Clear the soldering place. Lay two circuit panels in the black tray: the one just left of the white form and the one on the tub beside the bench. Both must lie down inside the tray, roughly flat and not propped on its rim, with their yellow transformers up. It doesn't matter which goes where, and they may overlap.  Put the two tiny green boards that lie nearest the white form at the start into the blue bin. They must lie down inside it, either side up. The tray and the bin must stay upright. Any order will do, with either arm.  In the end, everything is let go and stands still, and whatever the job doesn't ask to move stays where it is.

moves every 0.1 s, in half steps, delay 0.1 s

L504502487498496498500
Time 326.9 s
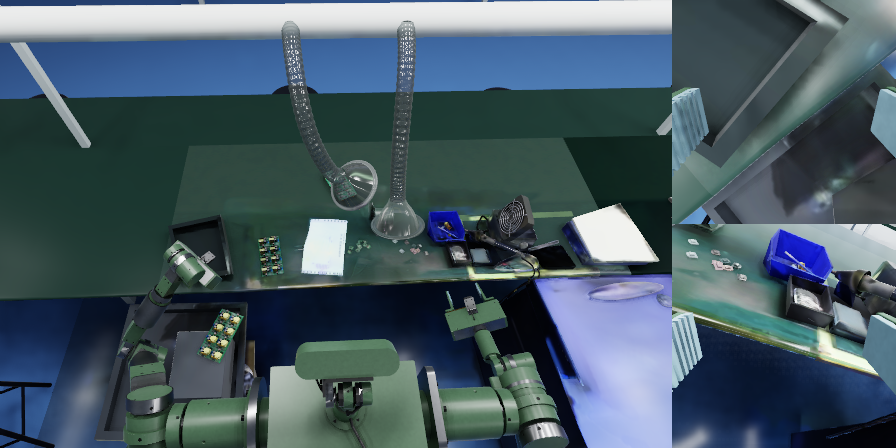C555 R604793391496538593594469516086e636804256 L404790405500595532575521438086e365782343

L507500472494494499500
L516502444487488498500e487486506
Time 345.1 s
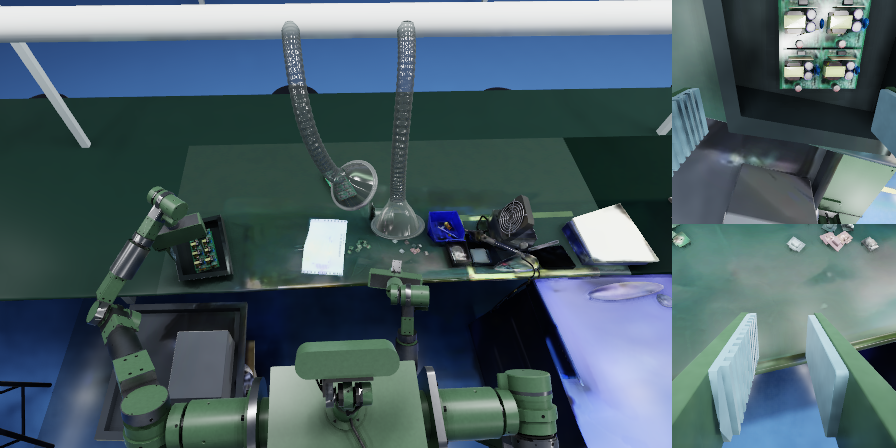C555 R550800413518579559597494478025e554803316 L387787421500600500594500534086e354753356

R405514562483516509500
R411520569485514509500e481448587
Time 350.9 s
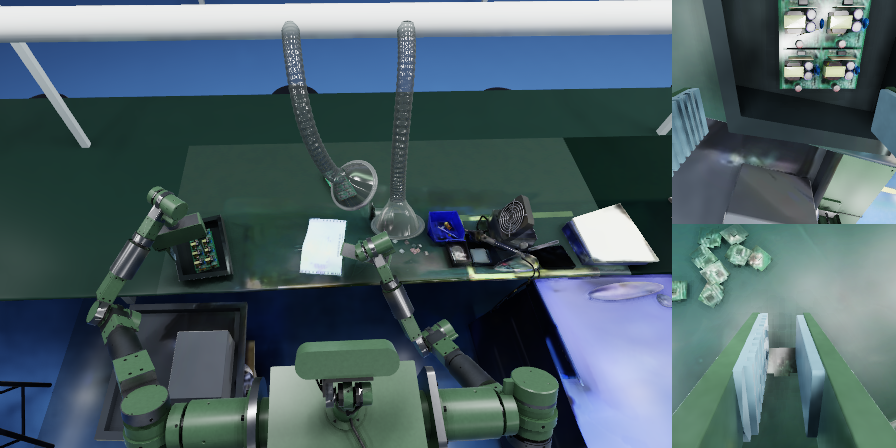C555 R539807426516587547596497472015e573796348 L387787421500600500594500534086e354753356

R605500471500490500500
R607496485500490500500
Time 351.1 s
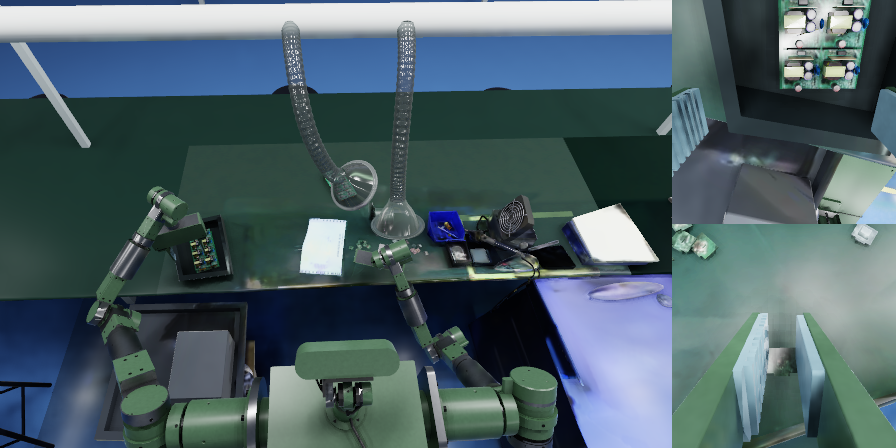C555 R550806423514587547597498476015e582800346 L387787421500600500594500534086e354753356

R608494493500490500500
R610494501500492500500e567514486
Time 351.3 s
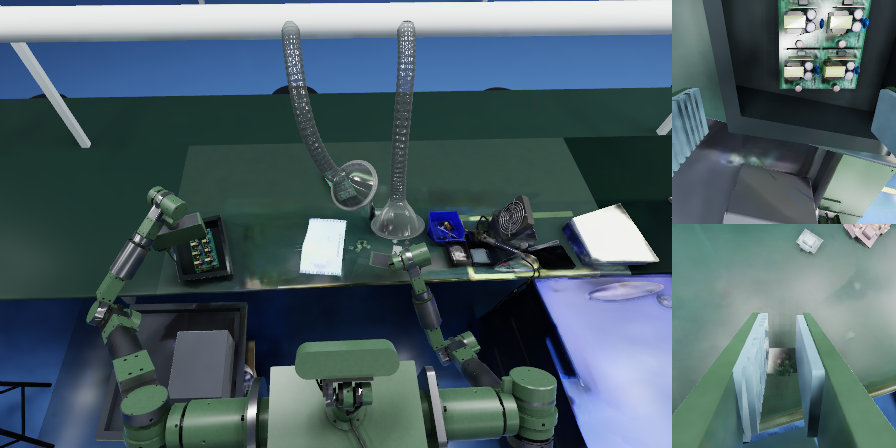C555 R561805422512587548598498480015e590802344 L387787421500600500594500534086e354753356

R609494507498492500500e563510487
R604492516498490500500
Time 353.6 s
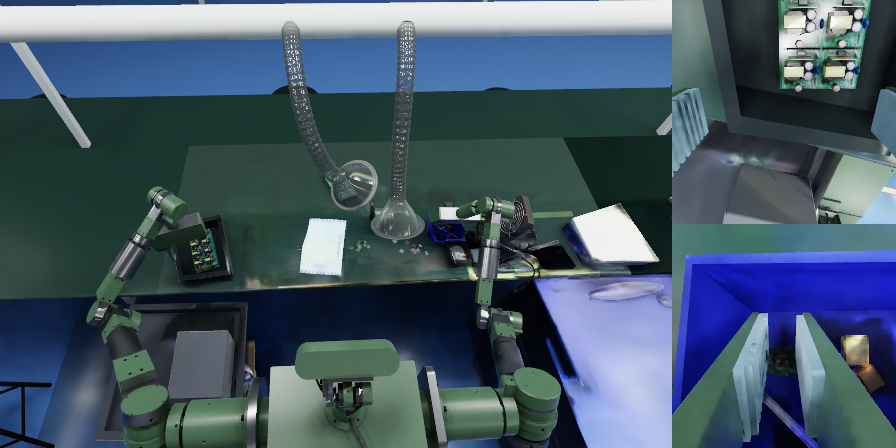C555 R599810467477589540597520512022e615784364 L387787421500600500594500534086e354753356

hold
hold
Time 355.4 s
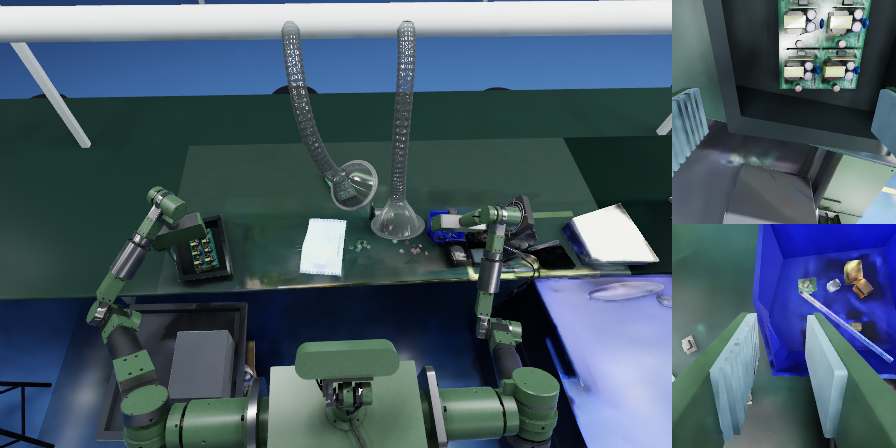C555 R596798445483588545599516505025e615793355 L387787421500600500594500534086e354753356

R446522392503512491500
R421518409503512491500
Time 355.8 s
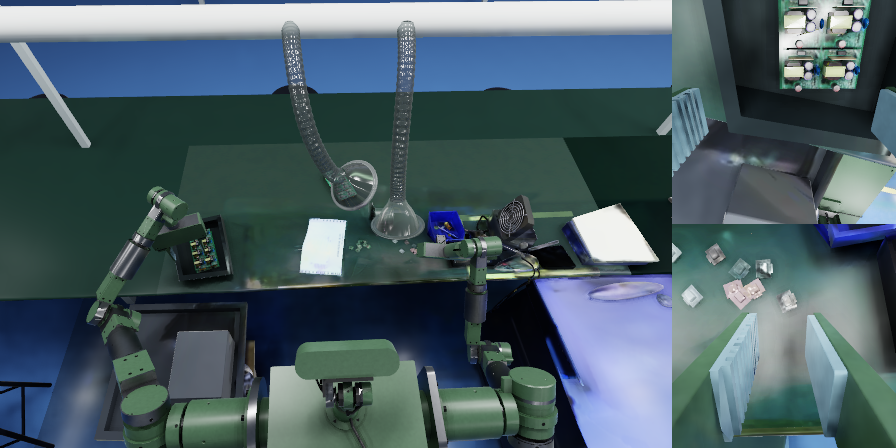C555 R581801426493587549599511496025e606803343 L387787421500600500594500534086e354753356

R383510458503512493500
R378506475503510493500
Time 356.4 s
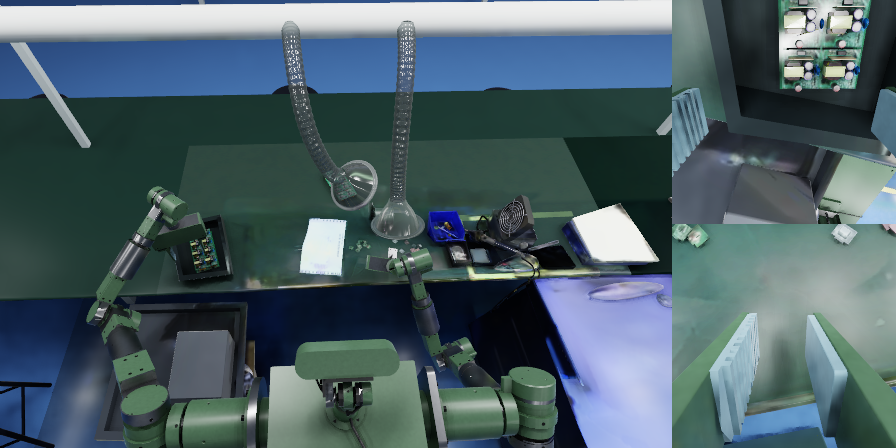C555 R543804421507586551598503482025e578801342 L387787421500600500594500534086e354753356

R397502569504510491500e414450532
R413504581505510495500
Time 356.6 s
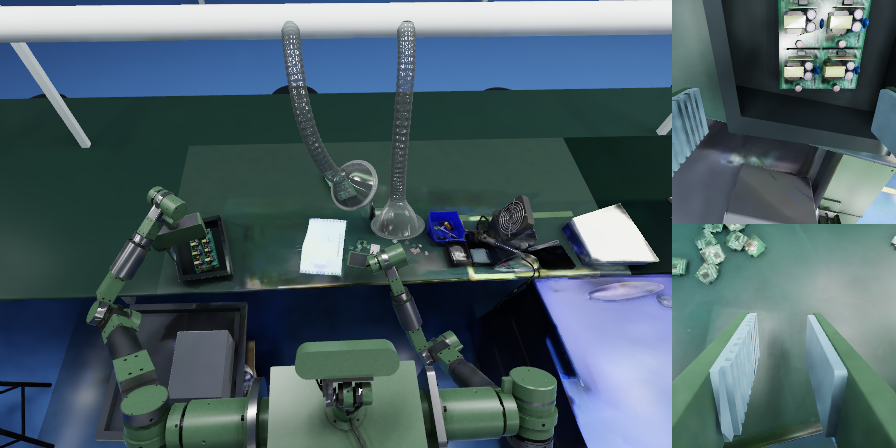C555 R532805428512585552598500478025e569796345 L387787421500600500594500534086e354753356

R426502584503508495500
R451510568501506496500
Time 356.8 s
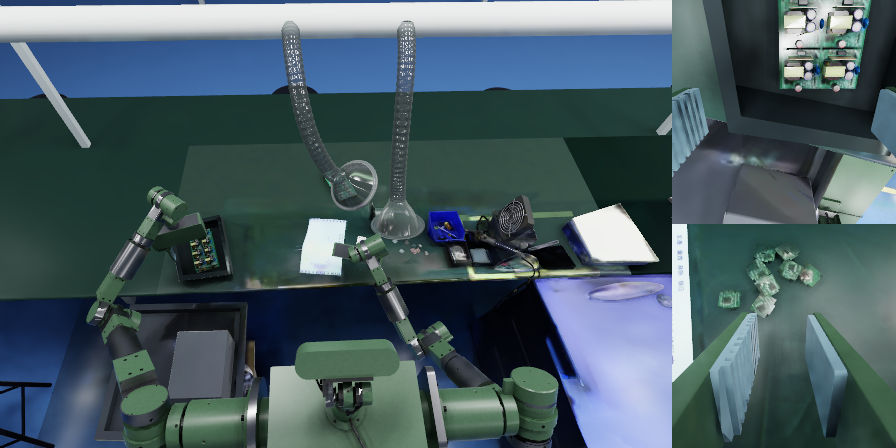C555 R524806437515584552597498475025e563790349 L387787421500600500594500534086e354753356

R469514552502504498500
R486518533e505480526
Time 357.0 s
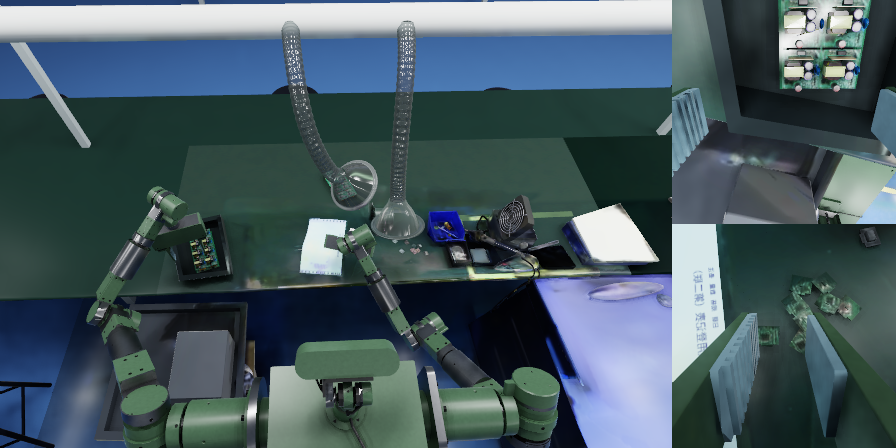C555 R520808443517583553596497474025e561786353 L387787421500600500594500534086e354753356

R495514519e516490520
R504508509
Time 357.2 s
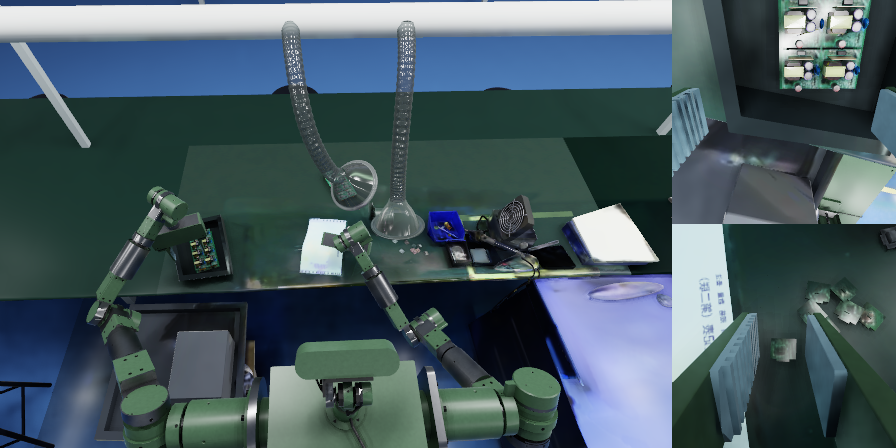C555 R520809445517583553596498473025e561785354 L387787421500600500594500534086e354753356

hold
hold
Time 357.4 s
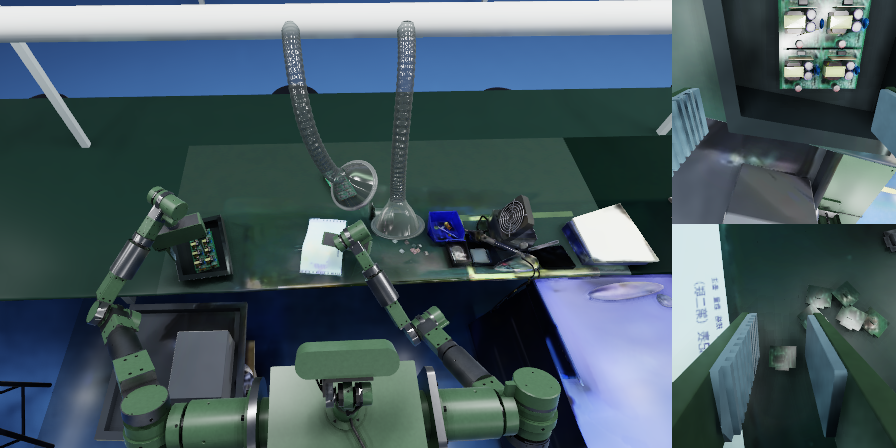C555 R520810445517583553596497473025e562785355 L387787421500600500594500534086e354753356

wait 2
R500508500
R502514502
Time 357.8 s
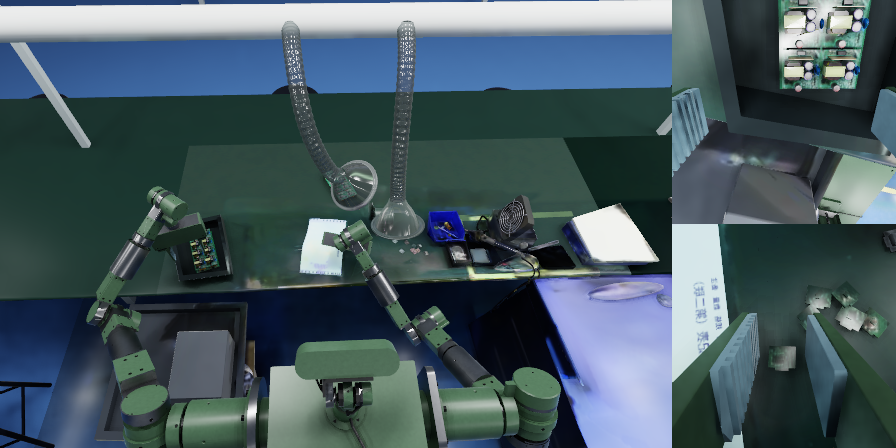C555 R520810445517583553596498473025e562785355 L387787421500600500594500534086e354753356

R504518499
R504522499
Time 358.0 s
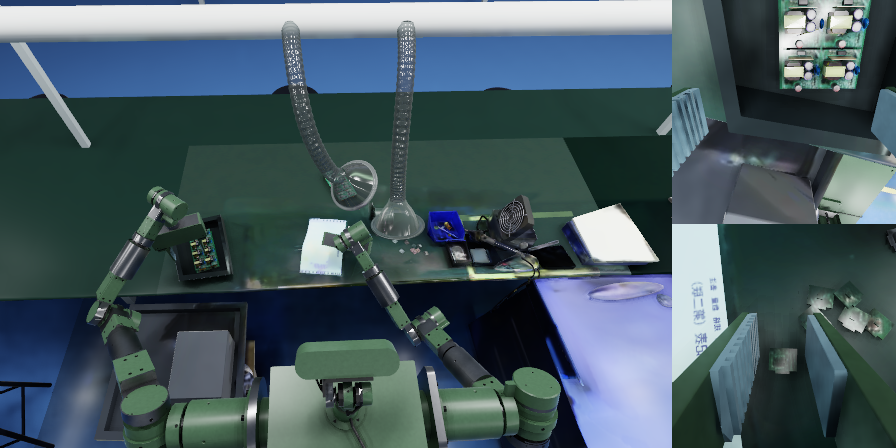C555 R520812445517583553596498473025e563786354 L387787421500600500594500534086e354753356

R502518500
R500512500e516502507
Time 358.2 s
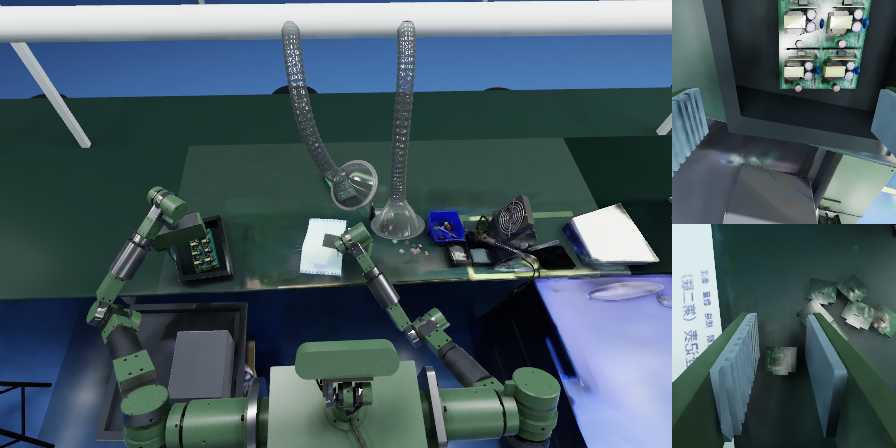C555 R521813446517583553596498473024e563786354 L387787421500600500594500534086e354753356

R500506500e514500510
hold
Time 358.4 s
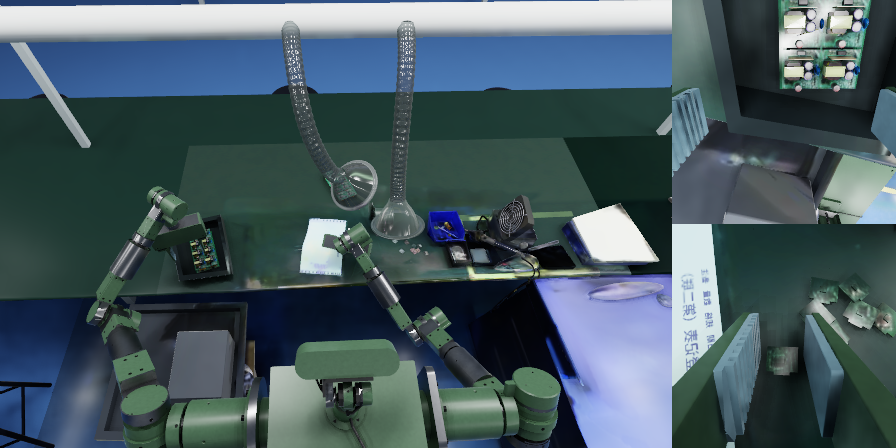C555 R520813446517583554596498473023e564786355 L387787421500600500594500534086e354753356

R506508499
hold
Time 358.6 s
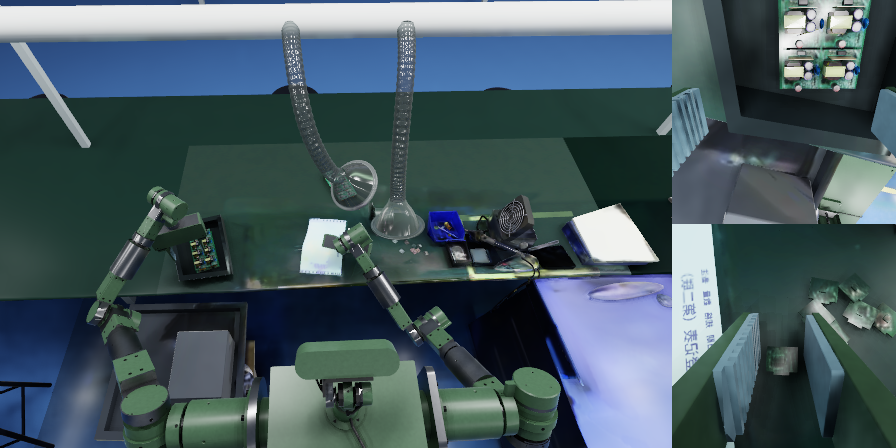C555 R520813446517583554596498473023e564786355 L387787421500600500594500534086e354753356

hold
hold
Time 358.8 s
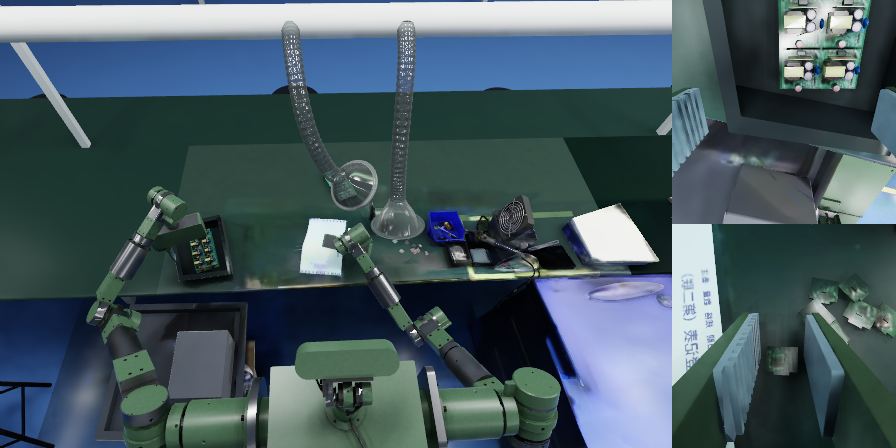C555 R520813446517583554596498473023e564786355 L387787421500600500594500534086e354753356

R500502500502500498486
R500502500502500498486
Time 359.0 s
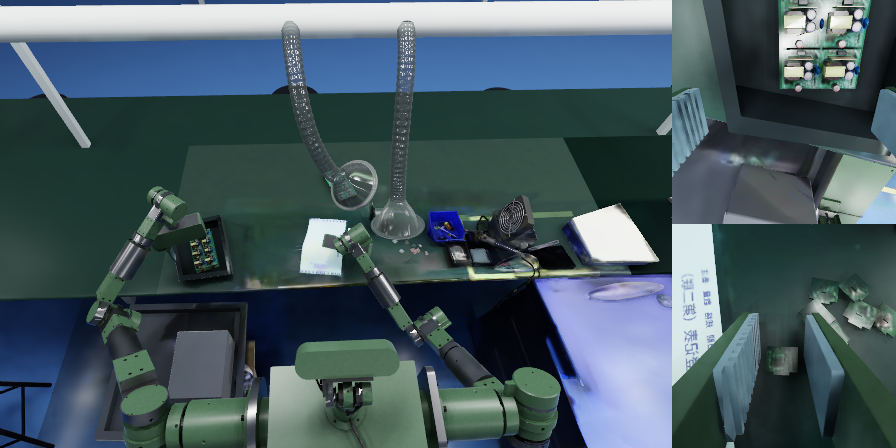C555 R520813446516582555596499473016e564786355 L387787421500600500594500534086e354753356

R502502498500500500494
hold
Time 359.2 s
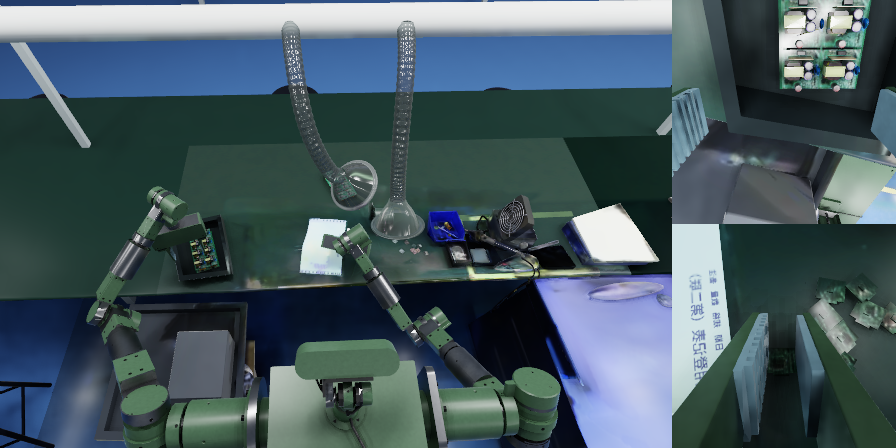C555 R519813446516582555596499473014e564787354 L387787421500600500594500534086e354753356

hold
hold
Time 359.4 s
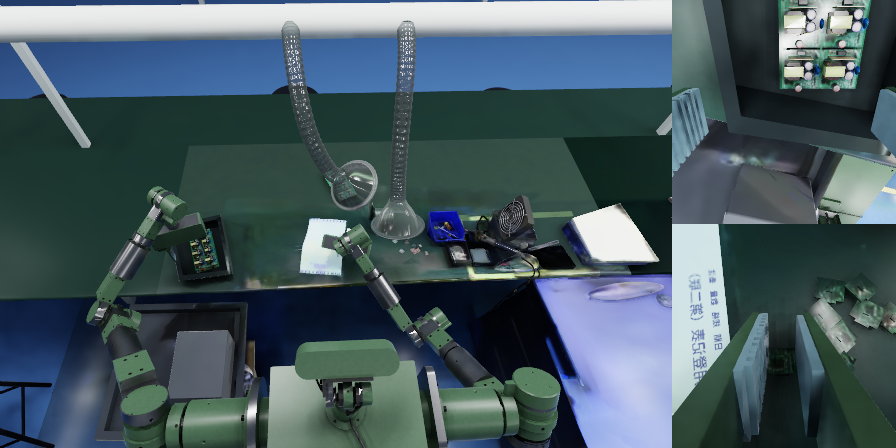C555 R520813446516582555596499473014e564787354 L387787421500600500594500534086e354753356

R502502500498500498506
hold
hold
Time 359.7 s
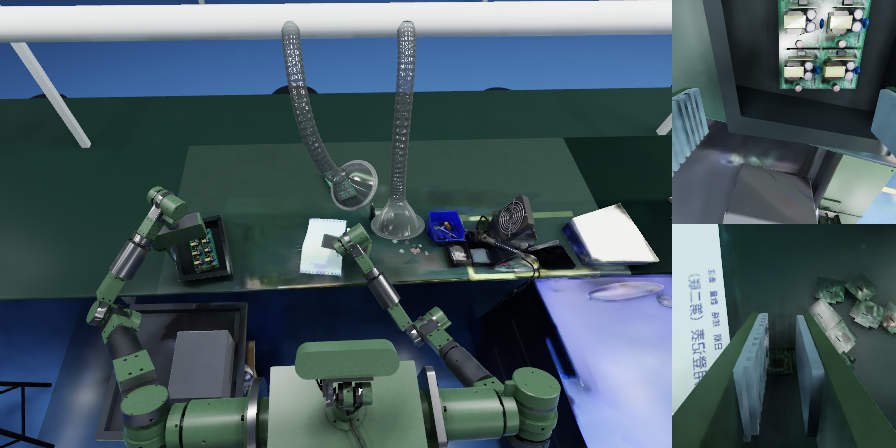C555 R520813446516582555596498473015e564786355 L387787421500600500594500534086e354753356

hold
hold
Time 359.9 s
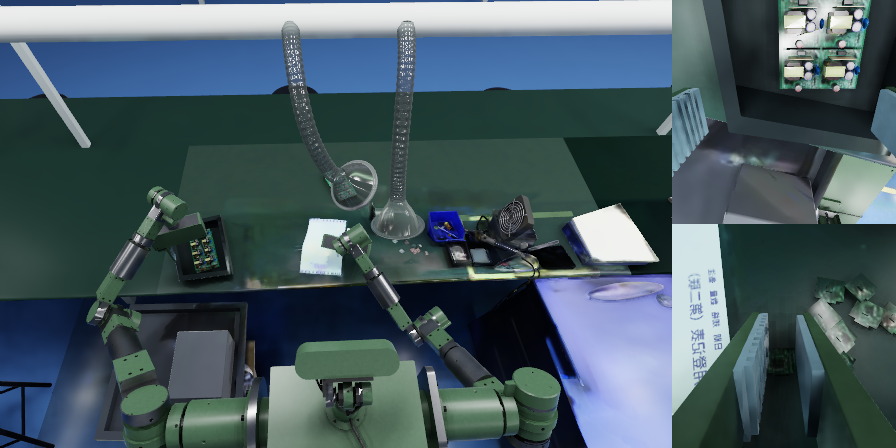C555 R520813446516582555596498473015e564786355 L387787421500600500594500534086e354753356

R502490498
R499476494
R508468478
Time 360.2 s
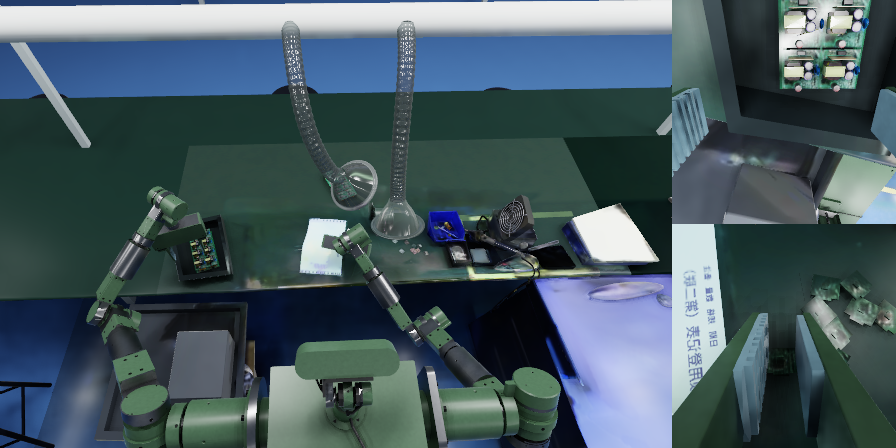C555 R521813444518583553596497473015e564786355 L387787421500600500594500534086e354753356

R518462464500498500500
R538478440500496502500
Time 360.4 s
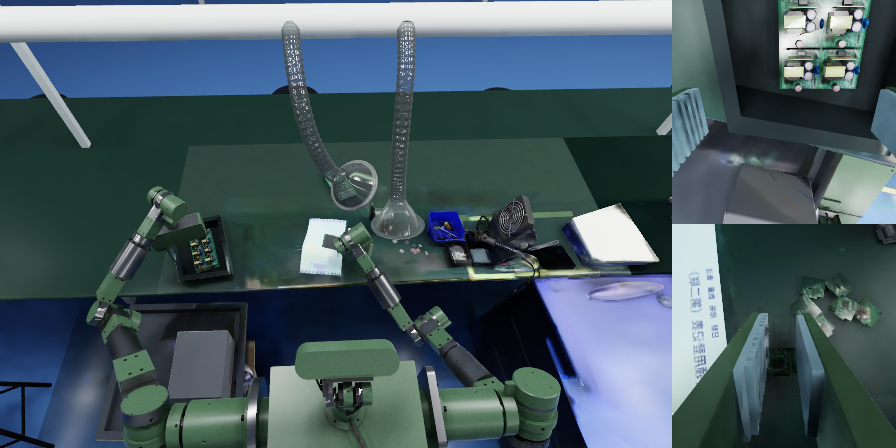C555 R522808441517583554596497474015e566788354 L387787421500600500594500534086e354753356

R560494424e560552471
R581502433e570550473
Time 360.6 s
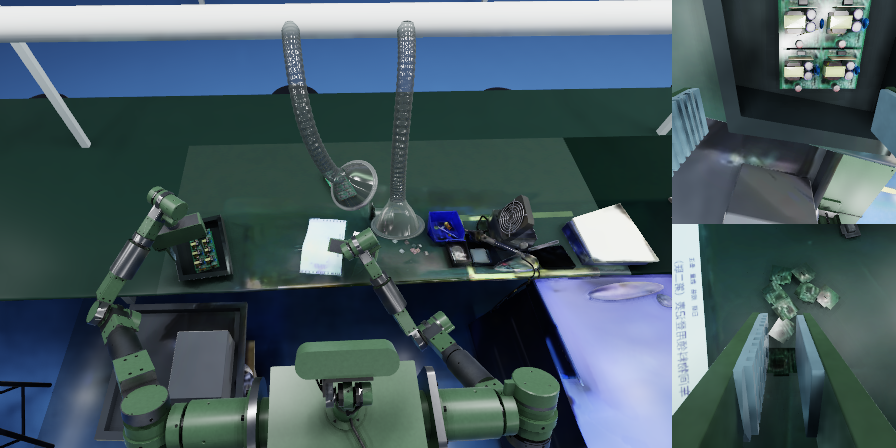C555 R528806433516583554597498475015e571792351 L387787421500600500594500534086e354753356

R594498449500498498500
R604496465
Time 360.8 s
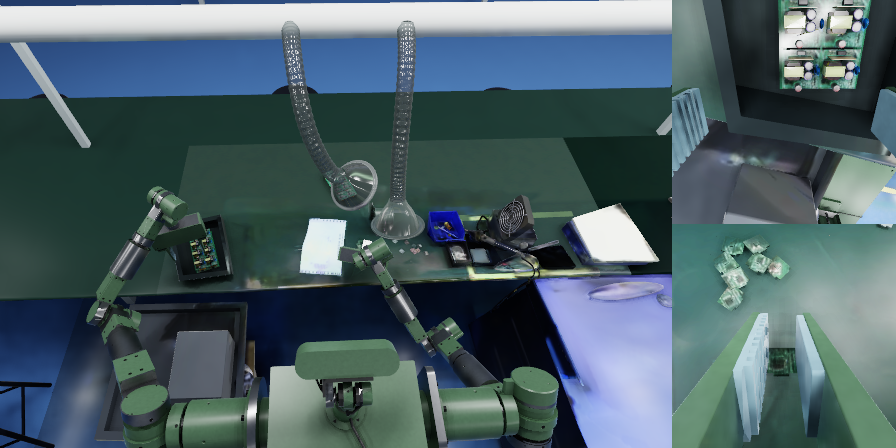C555 R538806428516583554597497476015e578797349 L387787421500600500594500534086e354753356

R607496475500498500500
R609496483
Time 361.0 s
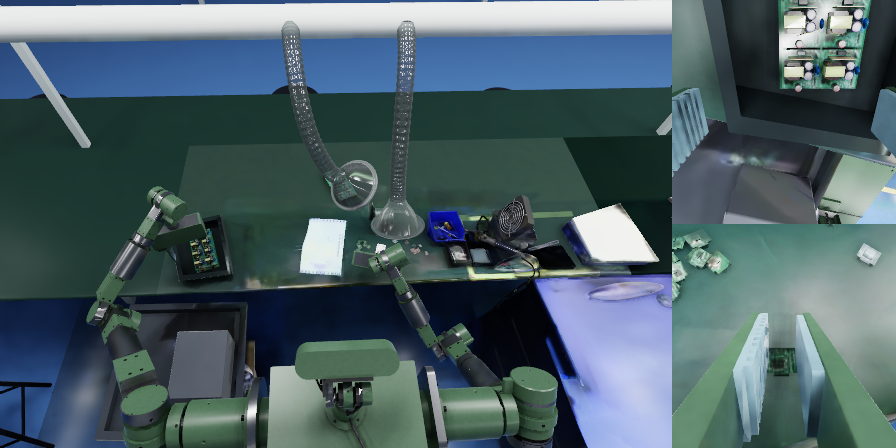C555 R549805425515583554597497477015e587800347 L387787421500600500594500534086e354753356

R609496487e568524474
R610494490500498500500e564520472
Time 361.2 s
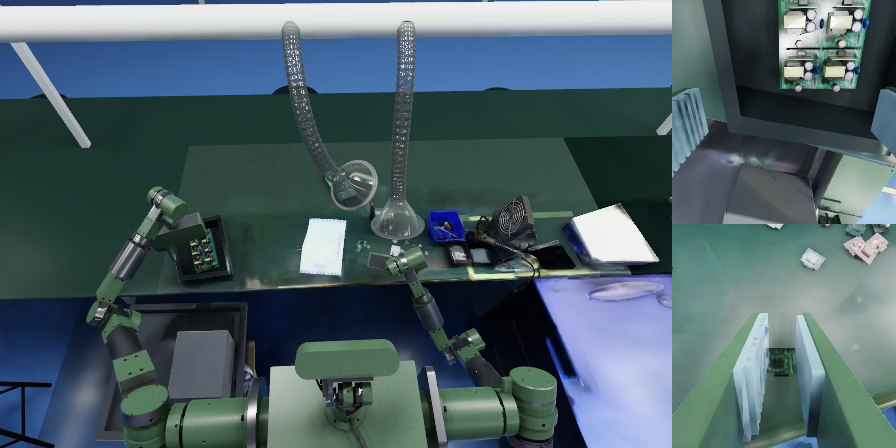C555 R560805424515583554597497477015e594802345 L387787421500600500594500534086e354753356

R610494492
R610492503498498500500
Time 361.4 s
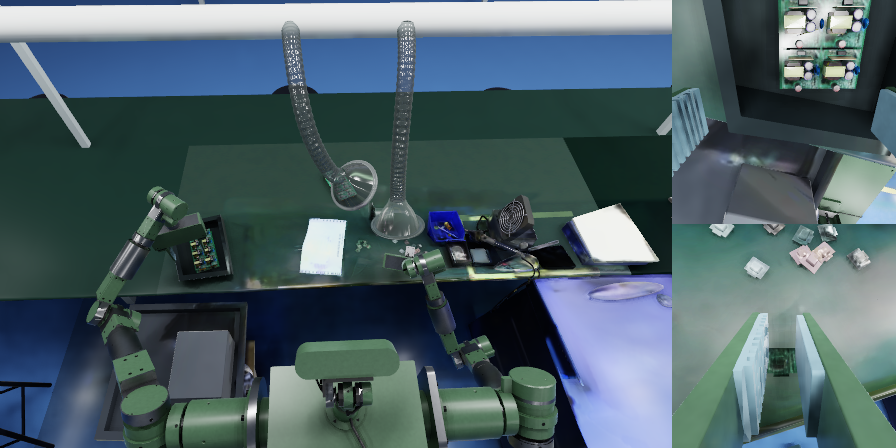C555 R572804423515583554598497478015e601804343 L387787421500600500594500534086e354753356

R610490511
R604486526496498503500
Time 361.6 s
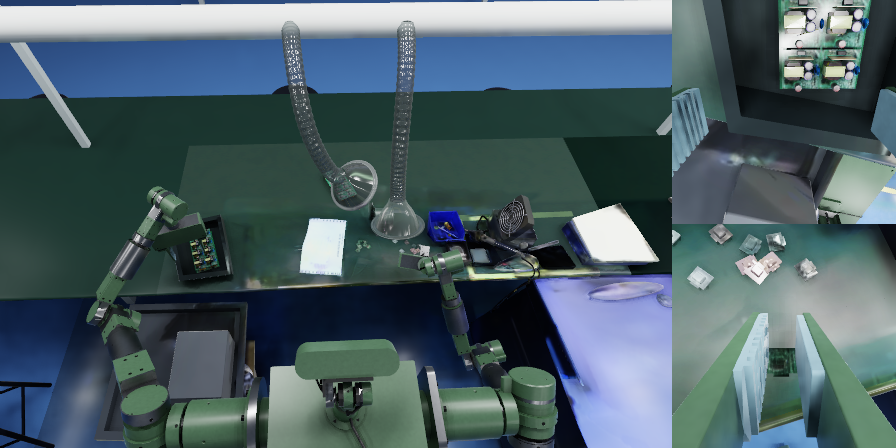C555 R583803424514583553598497479015e609804342 L387787421500600500594500534086e354753356

R600484539492498503500
R582480562491498504500
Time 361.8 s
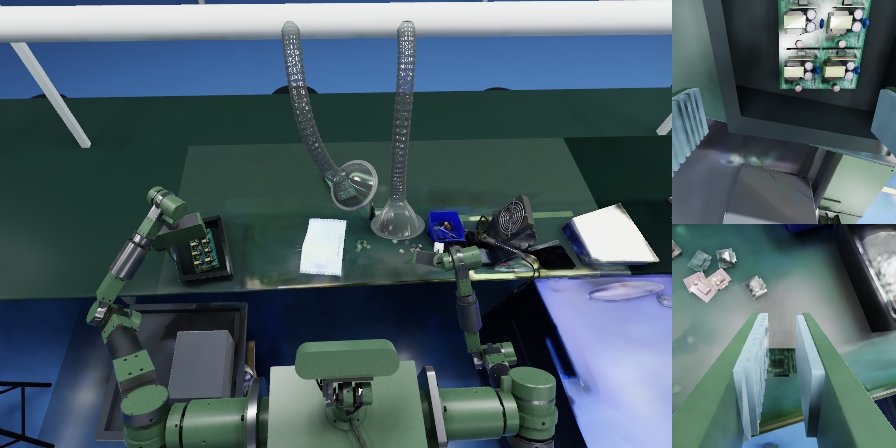C555 R593802427512585551598497480015e615801344 L387787421500600500594500534086e354753356

R567476579489498504500
R545474594487498504500
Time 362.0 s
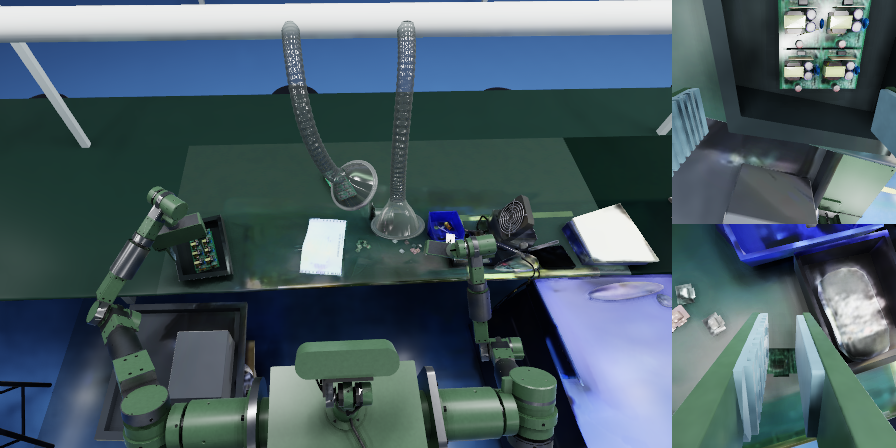C555 R601801435511588546598498482015e618796350 L387787421500600500594500534086e354753356

R526476601485498507500
R518478600485498507500
